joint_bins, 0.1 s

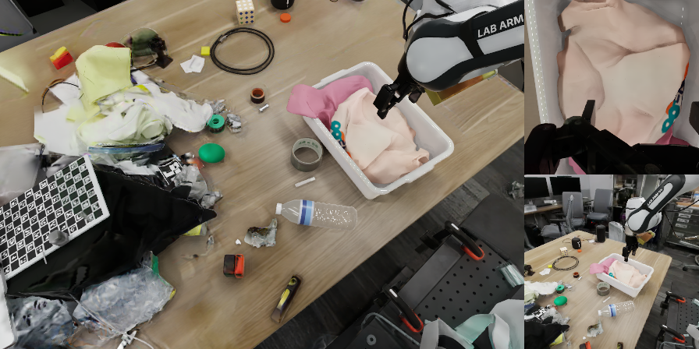R joints -11 11 -4 -133 0 144 -7, 497 -137 198, -1 2 -100, 16 99 2, 84. Camera 310 406 826, 35 -28 -89, -62 -78 0

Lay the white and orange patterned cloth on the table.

128 128 128 129 129 127 128 255
